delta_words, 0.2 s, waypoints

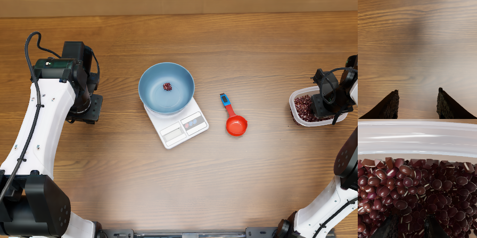R 404 860 332, -4 99 12, 98 2 19, 19. L -268 735 273, -21 98 2, 97 21 -11, 33. Camera 904, -2 94 34, 100 2 0

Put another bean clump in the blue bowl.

R right 3 up 54 away 7 tipaway 4 tipright 1 close 12 L right 0 tipaway 0 close 1
